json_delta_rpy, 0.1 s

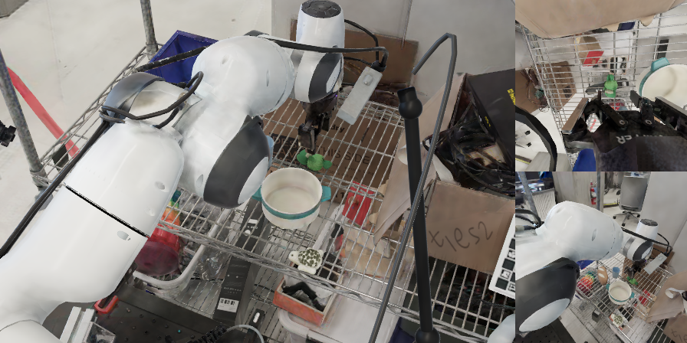R 793 -39 89, 9 0 -100, -100 0 -9, 68. Camera -176 -396 1079, 61 32 -73, 45 -89 -1

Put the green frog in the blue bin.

{"arm": {"position": {"x": 1.5, "y": 0.2, "z": -6.1}, "rotation": {"roll": 0.0, "pitch": -0.3, "yaw": 0.2}}}
